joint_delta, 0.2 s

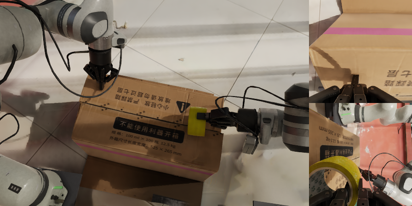R joints 8 -19 16 -167 107 108 121, 280 -91 369, 0 98 -19, -1 19 98, 16. L joints -14 5 -7 -125 -6 105 -14, 385 279 289, -43 3 -90, -7 -100 0, 0. Camera -38 15 1151, 40 6 -91, 15 -99 0

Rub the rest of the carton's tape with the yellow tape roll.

R479513481506436483498484 L500502500496500505500501
